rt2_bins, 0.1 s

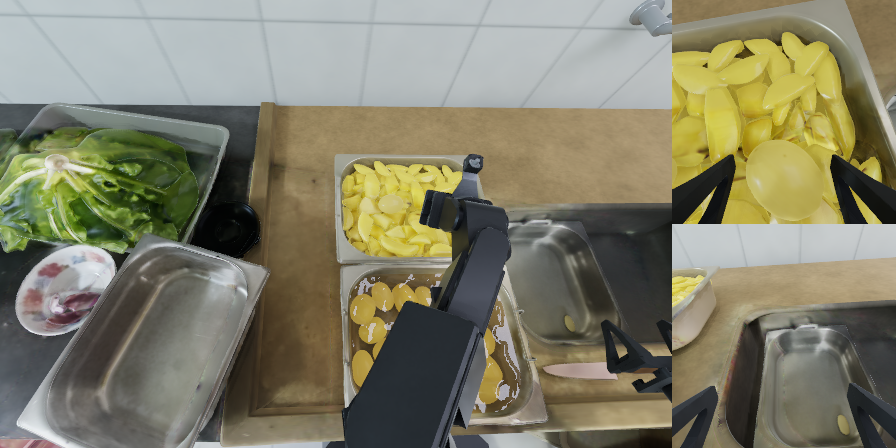R 443 -238 139, 93 -2 -37, -3 -100 -2, 99. L 691 31 112, 57 -14 -81, -23 -97 0, 74. Camera 404 293 646, 43 -5 -90, -4 -100 4

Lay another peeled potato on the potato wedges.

0 128 128 128 128 128 128 2 125 130 135 129 130 130 64
